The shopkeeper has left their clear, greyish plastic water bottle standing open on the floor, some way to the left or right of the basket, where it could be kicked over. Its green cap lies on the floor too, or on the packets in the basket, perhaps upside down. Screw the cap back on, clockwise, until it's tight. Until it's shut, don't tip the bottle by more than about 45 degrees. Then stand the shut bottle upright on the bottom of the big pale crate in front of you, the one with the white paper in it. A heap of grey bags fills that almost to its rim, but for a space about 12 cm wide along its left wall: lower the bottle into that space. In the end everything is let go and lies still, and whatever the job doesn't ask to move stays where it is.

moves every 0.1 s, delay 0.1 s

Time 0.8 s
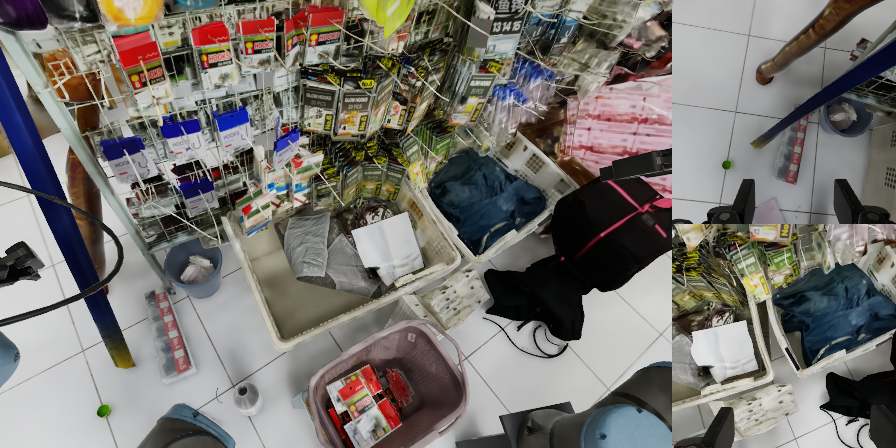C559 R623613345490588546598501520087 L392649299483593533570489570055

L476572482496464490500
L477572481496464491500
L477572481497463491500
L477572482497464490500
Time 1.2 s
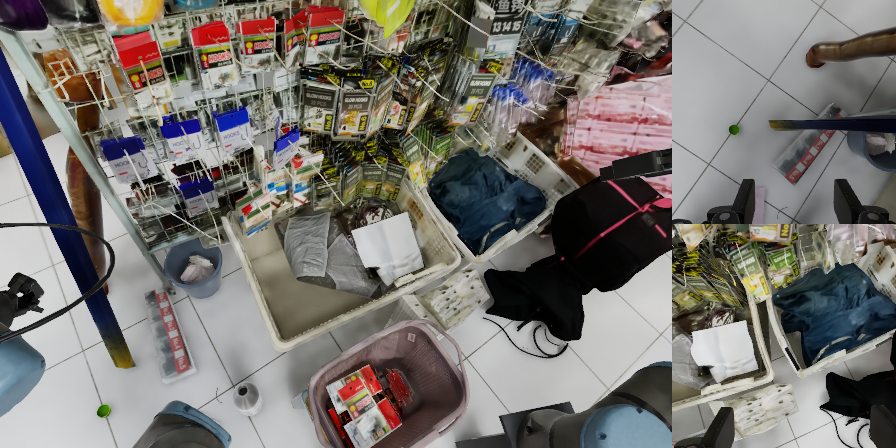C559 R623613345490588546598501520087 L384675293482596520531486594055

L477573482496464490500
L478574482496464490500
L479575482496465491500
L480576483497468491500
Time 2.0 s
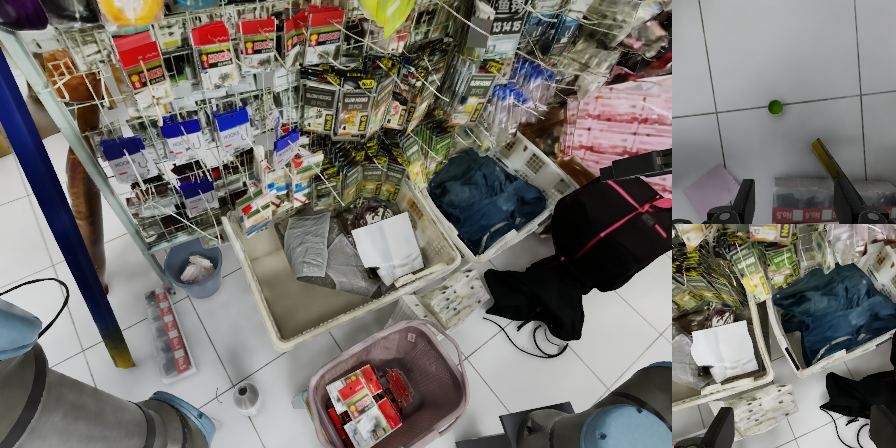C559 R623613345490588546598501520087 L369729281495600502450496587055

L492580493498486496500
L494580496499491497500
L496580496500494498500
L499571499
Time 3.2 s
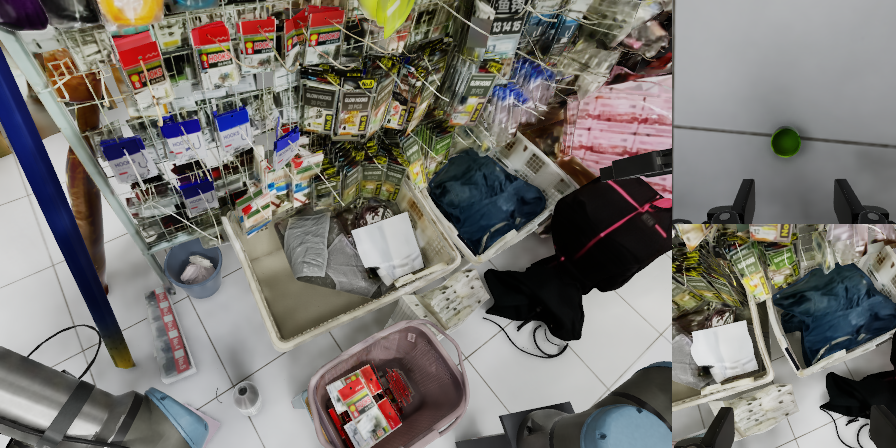C559 R623613345490588546598501520087 L367786278500600500436500577055

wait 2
L500507499
L500514497
L501528494
L501535492
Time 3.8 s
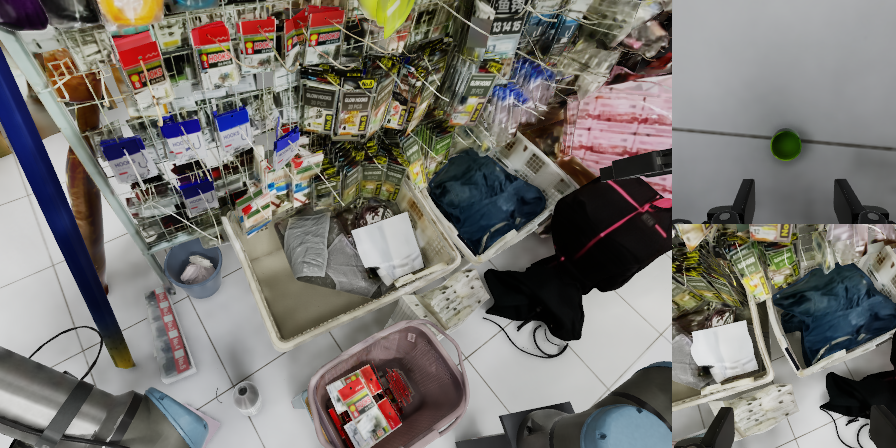C559 R623613345490588546598501520087 L367789278500600500436500577055

L501539493
L501537495
L501531498
L501526498
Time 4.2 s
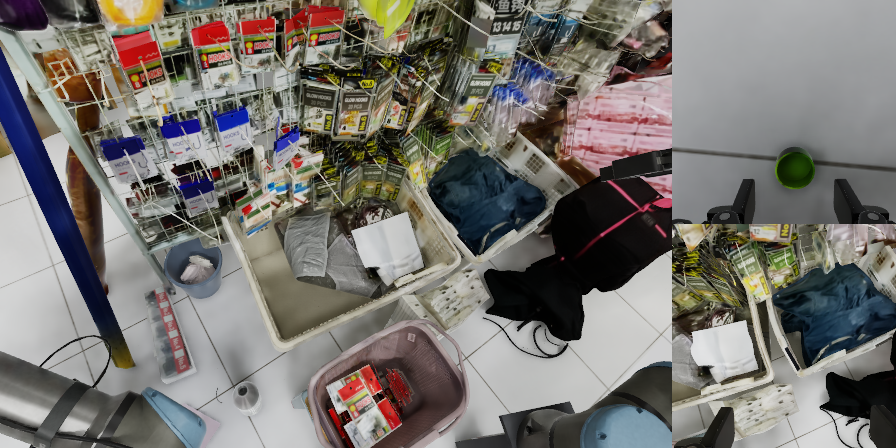C559 R623613345490588546598501520087 L367802276500600500436500577055

L500516499
L500511499
L500505500
L500503500
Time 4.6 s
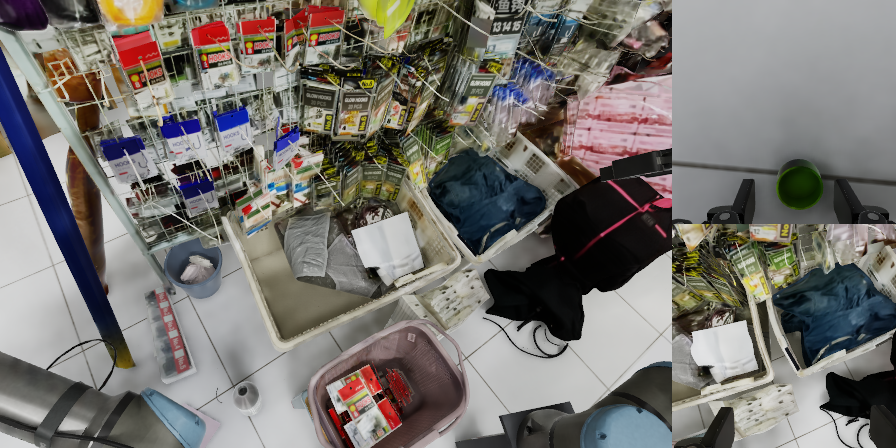C559 R623613345490588546598501520087 L367808275500600500436500577055

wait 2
L500504500
L500507500
L500508500
L500506500
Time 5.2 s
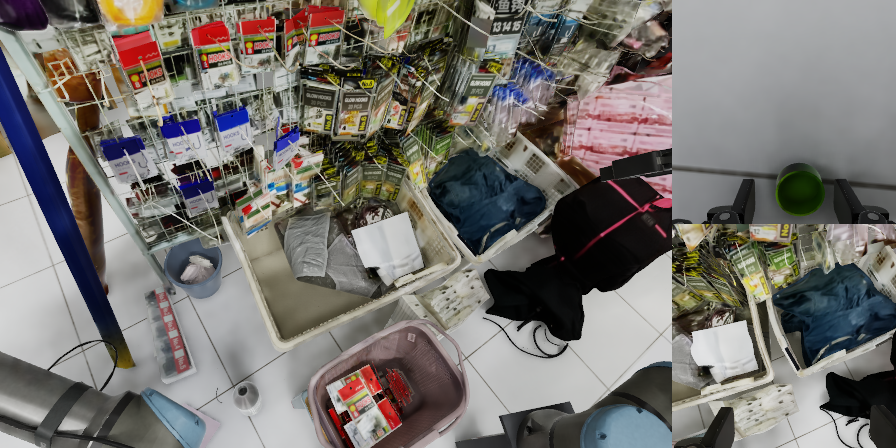C559 R623613345490588546598501520087 L367809276500600500436500577055

L500503500500500500460
L500501500500500500460
L500500500500500500460
L500500500500500500464
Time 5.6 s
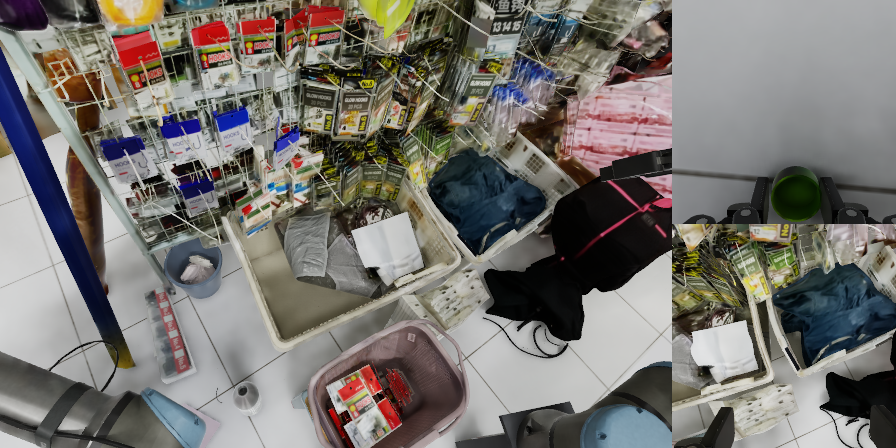C559 R623613345490588546598501520087 L367810276500600500436500577034

L500500500500500500469
L500500500500500500469
L500500500500500500469
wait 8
L500489500
L500477500
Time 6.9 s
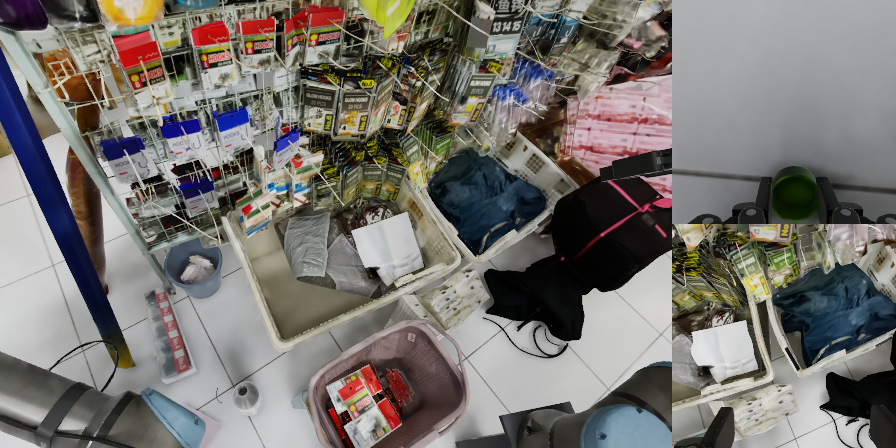C559 R623613345490588546598501520087 L367810276500600500436500577032

L500456500
L499444501
L499429501
L499424501
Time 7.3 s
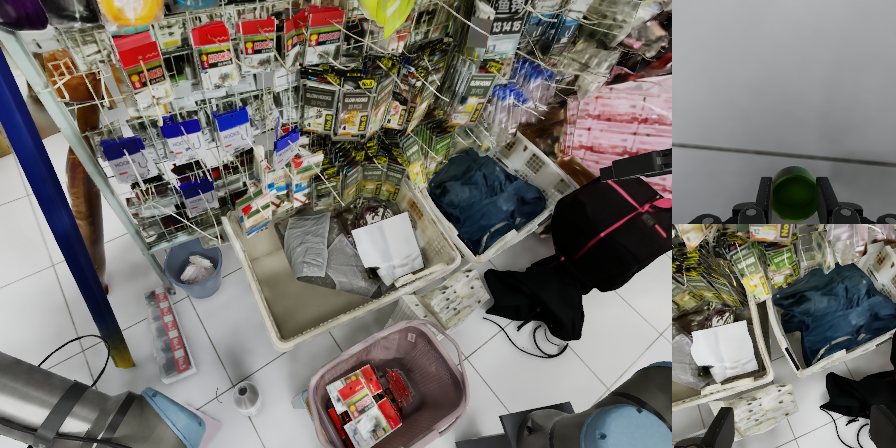C559 R623613345490588546598501520087 L367795276500600500436500577032

L499419500
L499420500
L499419500
L499420500
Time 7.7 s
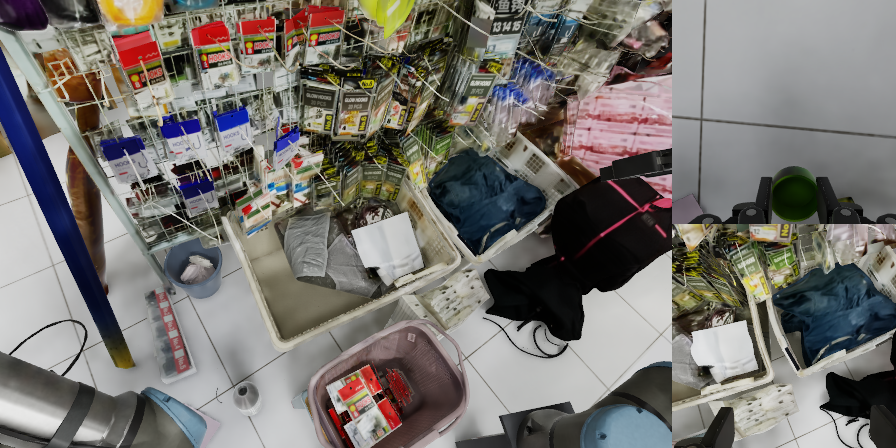C559 R623613345490588546598501520087 L367766276500600500436500577032

L500419500
L500420500
L508420502501501502490
L515422504502503503490
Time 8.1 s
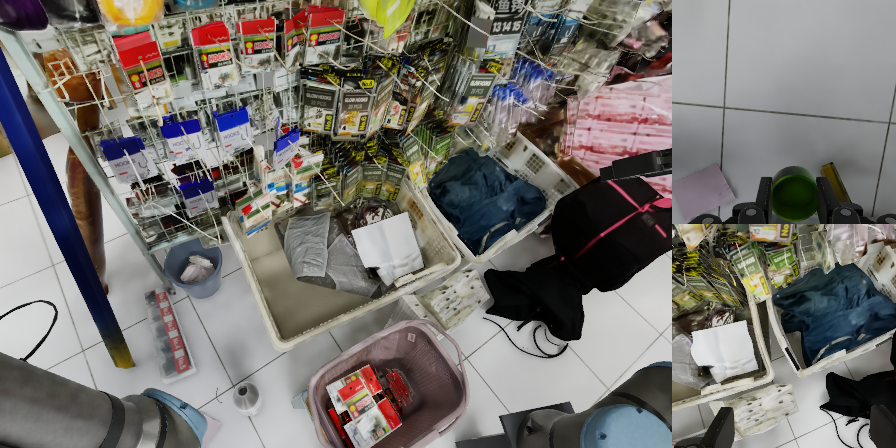C559 R623613345490588546598501520087 L368737276500600500436500577032

L530428508505506505490
L539433510506508506490
L552443513508510509490
L558450515509511510490
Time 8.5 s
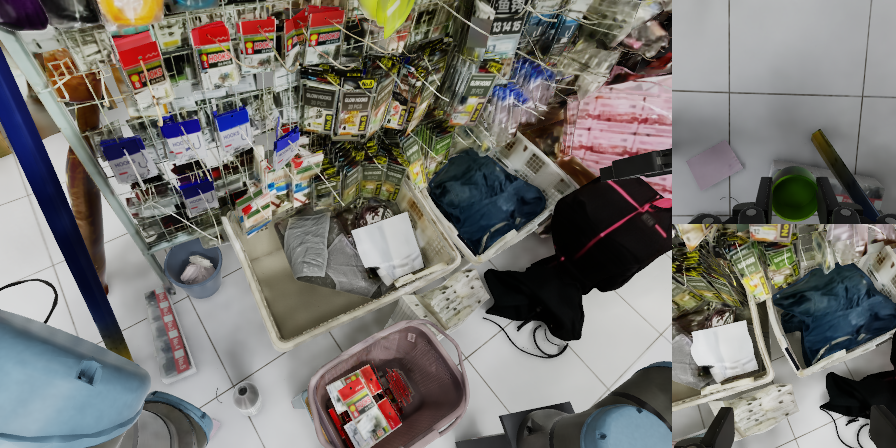C559 R623613345490588546598501520087 L378712278494600506442492581032

L566460516510512511490
L568463517511513511490
L570466518511514511490
L570466518511514511490
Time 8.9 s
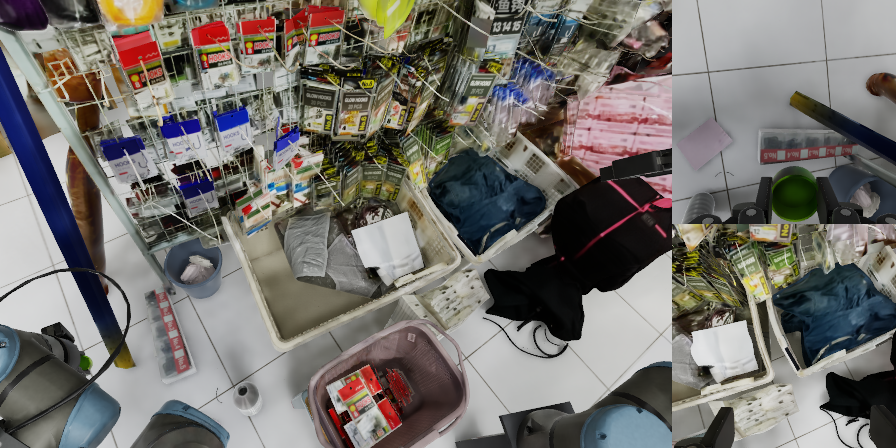C559 R623613345490588546598501520087 L402697285483596520457474587032

L571466518512514511490
L570466517512515512490
L570466517513516512490
L570466517513517512490
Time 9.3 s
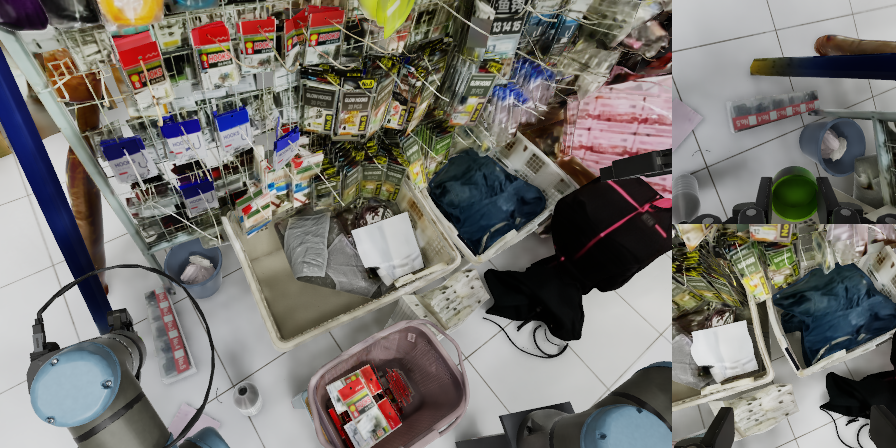C559 R623613345490588546598501520087 L427684291474589538479456587032

L570464518515517512490
L570464518515518512490
L571465518516518512490
L571465518515519512490
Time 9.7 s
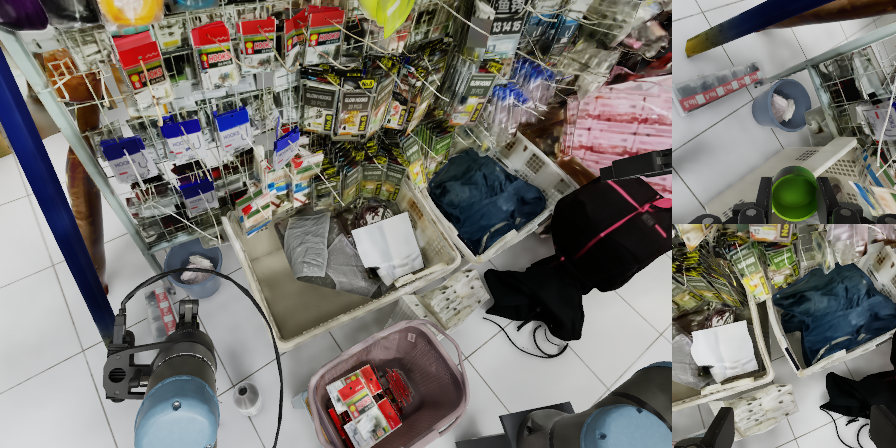C559 R623613345490588546598501520087 L452672298472576559505440580032

L571465518517520512490
L571464518518521513490
L571465517520523513490
L572465518521524514490
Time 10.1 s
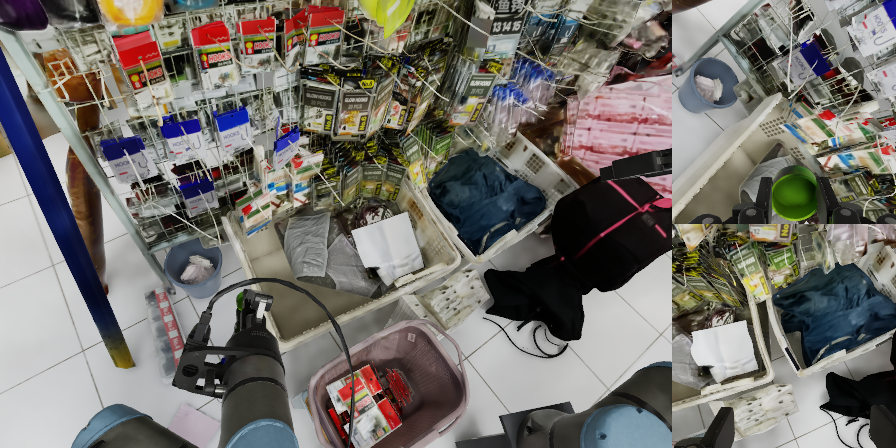C559 R623613345490588546598501520087 L478659305480556580534427560032

R491500497495496502466 L571465517523526515490
R482500495490493505466 L572464517525526515490
R466500491481486510468 L570465516527528515490
R456501488477483513483 L569467516529529515490
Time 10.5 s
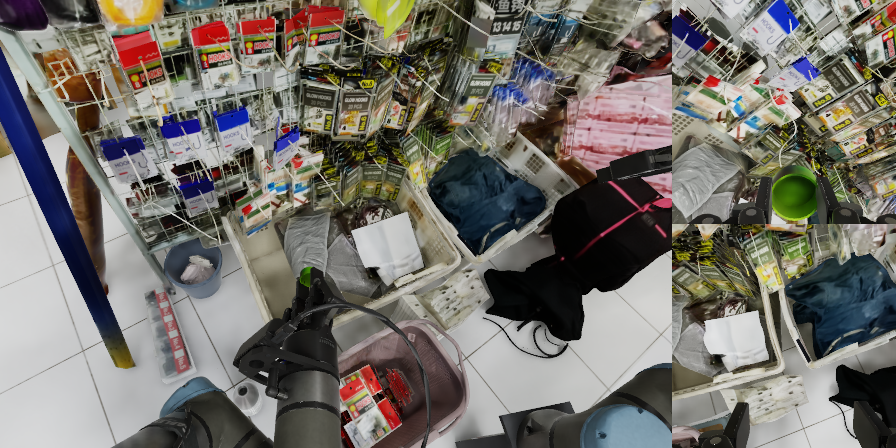C559 R618613344484591538596507526062 L504646311501528596561424522032

R444500485472480520500 L562470514530530515490
R439499483470481524500 L556472513531529514490
R435497483469483530500 L547476510532529513490
R434497482470486532500 L543479509533528512490
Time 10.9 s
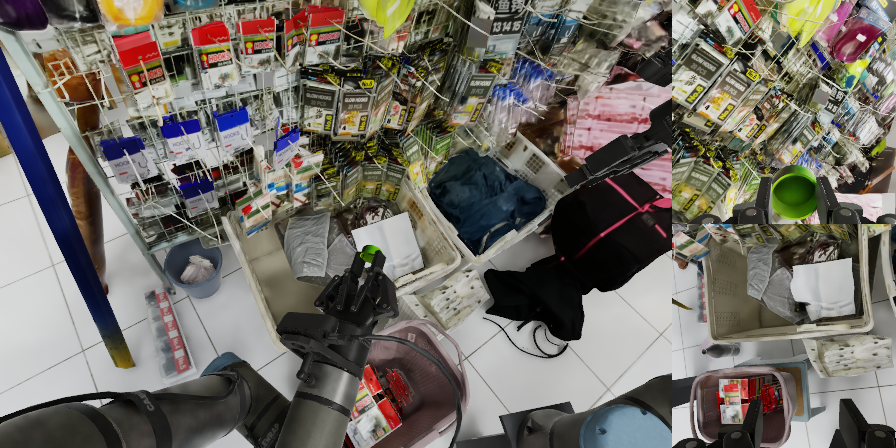C559 R599613338456590498582541539054 L526634316535494593572438469032

R433497483473492535500 L535483507534527511490
R433496483475496536500 L530485506534527509490
R439503483482500528500 L520490503531524508490
R444510482488500520500 L515493502527521506490
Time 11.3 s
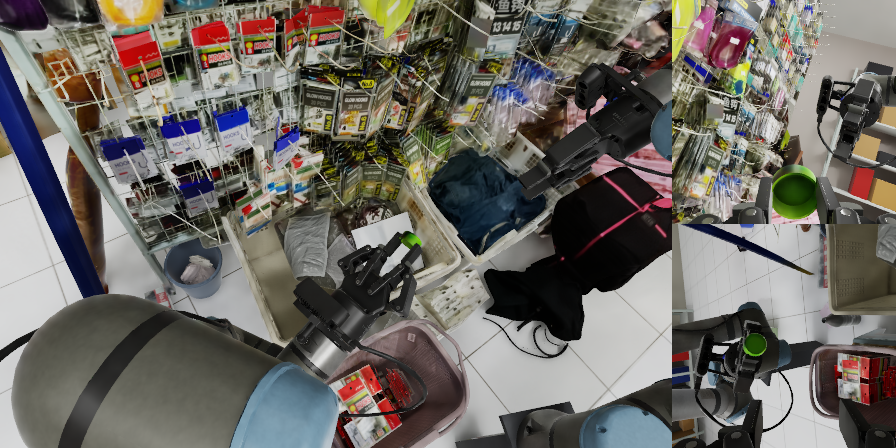C559 R575612331425558467552582525054 L539628318566466567560470425032

R456516483495500508500 L510496501521515504490
R465515485498500504500 L508496502517513503490
R479511491 L505498501511508502490
R486508493 L503498501508506502490
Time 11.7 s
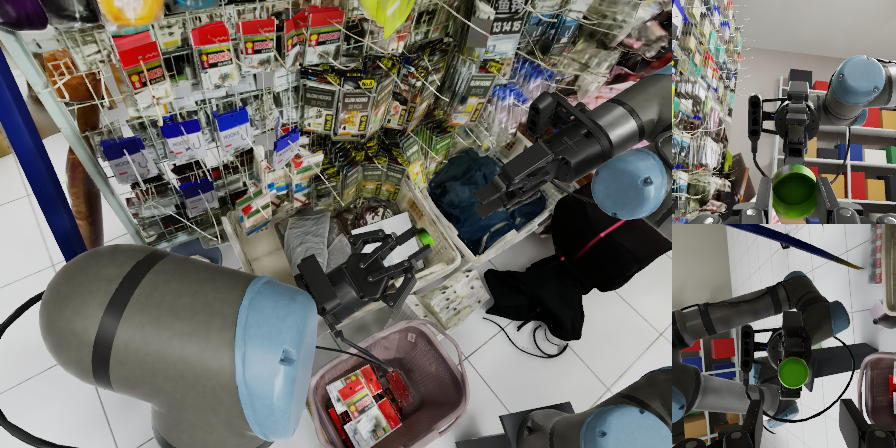C559 R559617326419545464541589519054 L543626319579456542544495410032

R494503497 L502500500503502501490
R497501498
hold
hold
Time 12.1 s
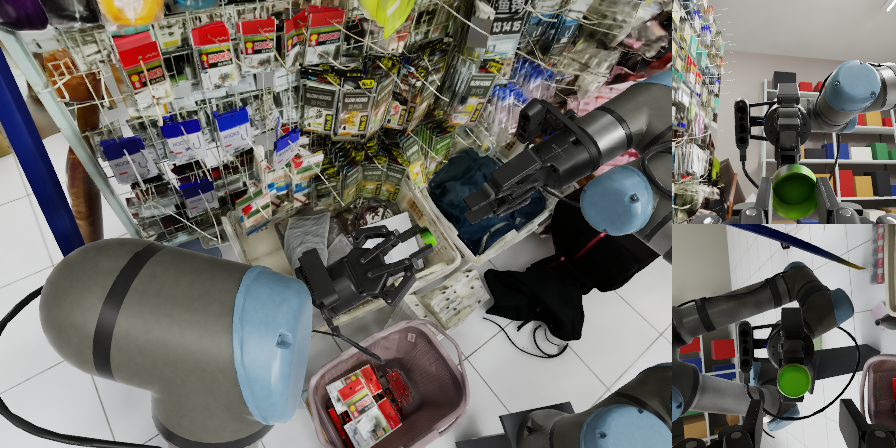C559 R557618325419545464541589519054 L543626319581455537541500409032

hold
R494503498
R488505496
R479510492
R474513491
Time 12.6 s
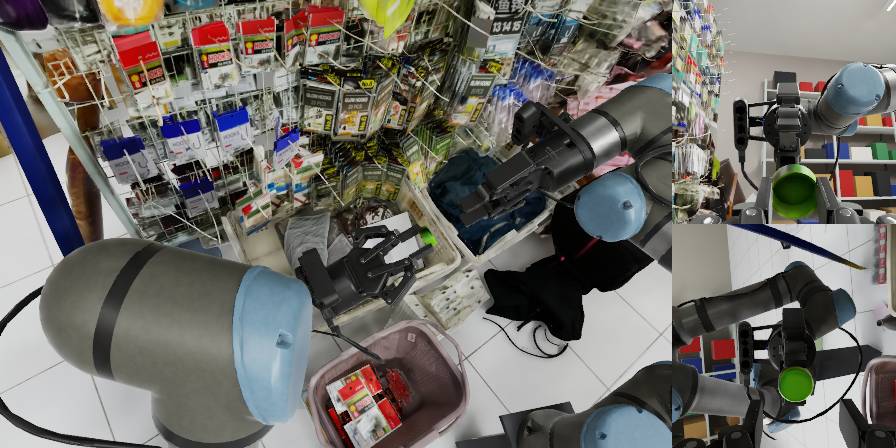C559 R554619324419545464541589519054 L543626319581455537541500409032

R475514490
R480512492
R488508495
R491506497
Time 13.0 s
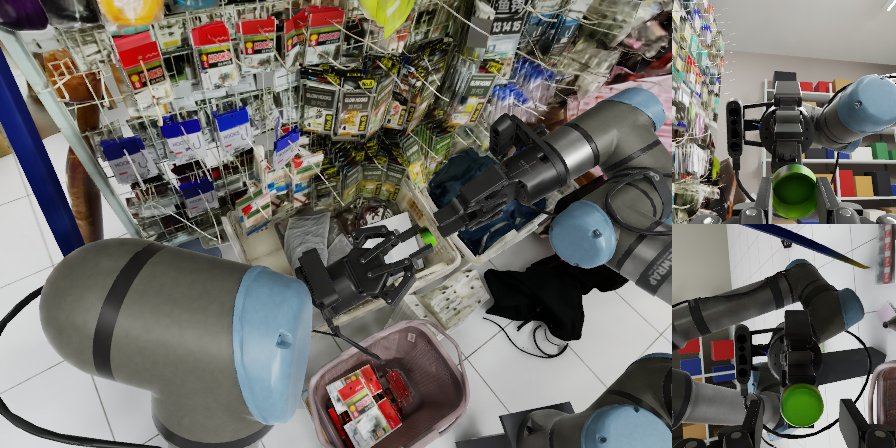C559 R546623320419545464541589519054 L543626319581455537541500409032

R496503499
R498503499
hold
hold
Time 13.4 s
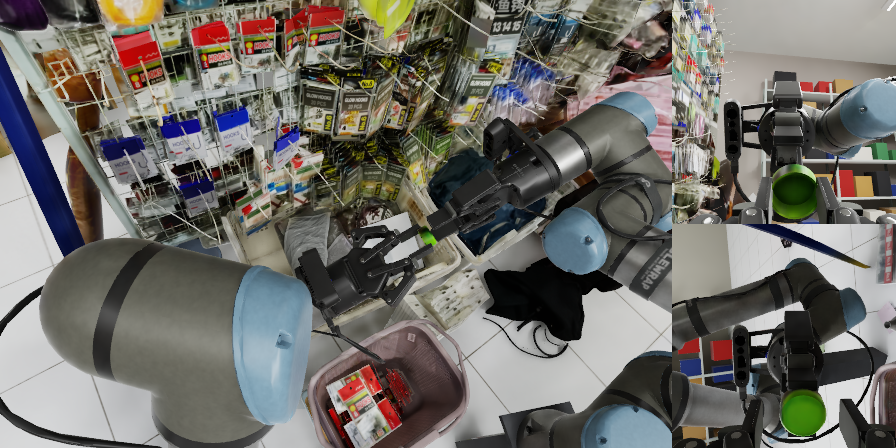C559 R544624320419545464541589519054 L543626319581455537541500409032

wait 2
R497503499
R495504497
R494504496
R495503497
R497502498500500500460
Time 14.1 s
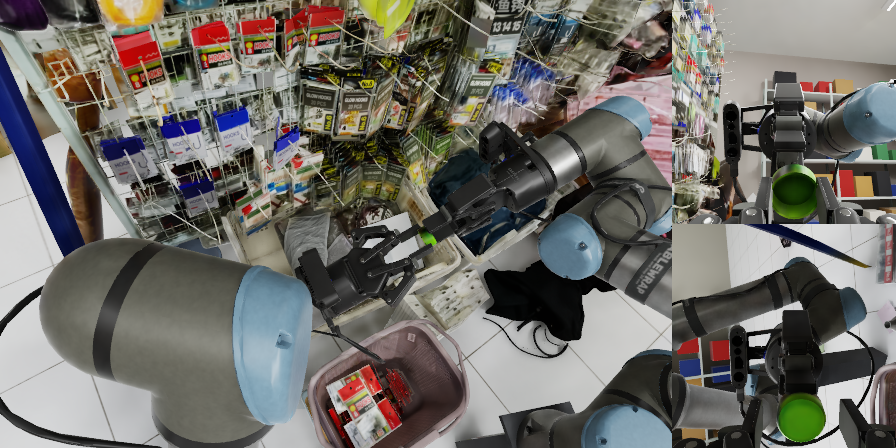C559 R543626319419545464541589519054 L543626319581455537541500409032

R499502499499500500460
R500501500500500500460
R500500500500500500463
R500500500500500500468
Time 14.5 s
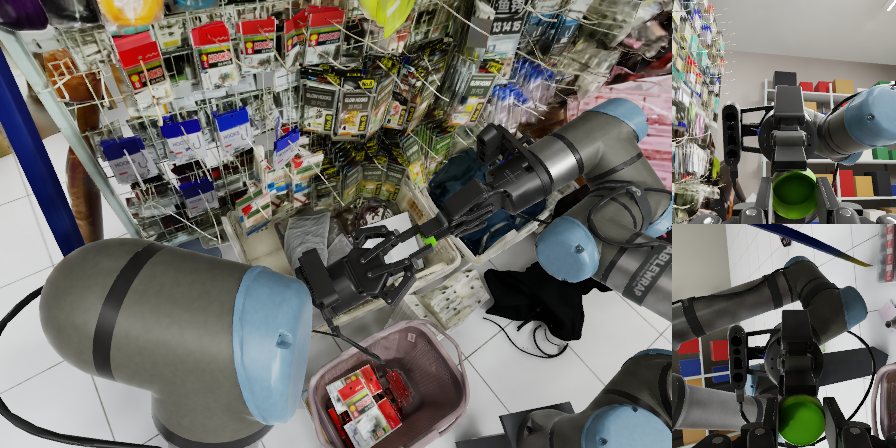C559 R542626318419545463541589519032 L543626319581455537541500409032

R500500500500500500468
R500500500500500500468
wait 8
L500500500500500500525
L500500500501500500525
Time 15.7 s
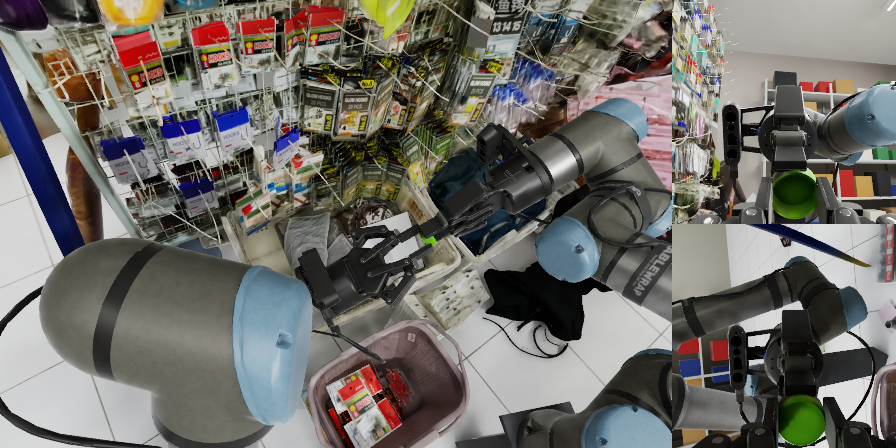C559 R542626319419545463541589519032 L543626319581455537541500409032

L500500500501500500525
L500500500500500500515
hold
hold
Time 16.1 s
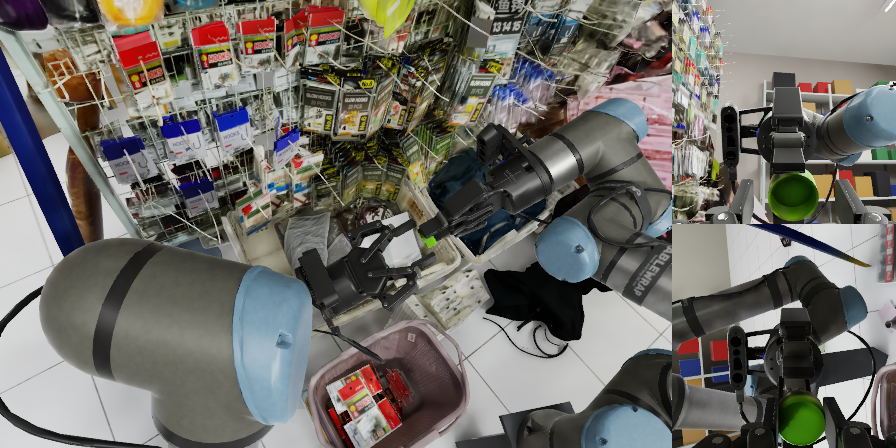C559 R542626319419545463541589519032 L543626319581455537541500409057

hold
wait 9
R509495504 L490507498499500500500
R517490508 L481513496497500501500
R525484514500499495490 L470531500485499503500
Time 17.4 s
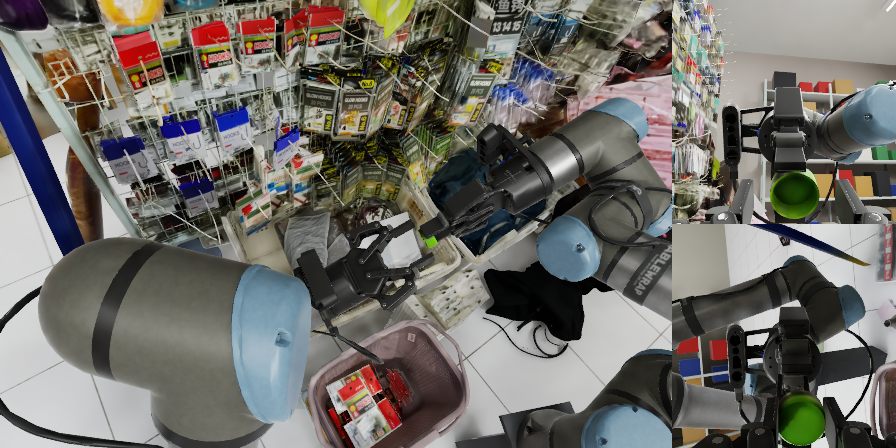C559 R544626319419545463542589518032 L542627318581455537541499409057

R525483517500498490490 L467542504475499505500
R500497513500496476490 L466551508463498505500
R473513507500495467490 L468551509459498504500
R450525501504495460490 L471551508456497502500
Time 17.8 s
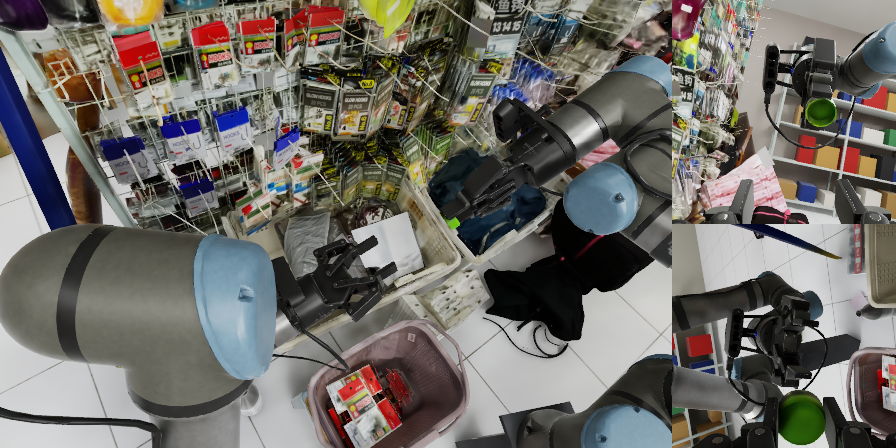C559 R548623324430559461557580520032 L530642320582474550543472414057

R450525502508496461490 L473550506456497500500
R448524502514498463490 L475549502456496497532
R448525503517500465490 L475549501455495496532
R451523502520501472490 L473550500456493495530
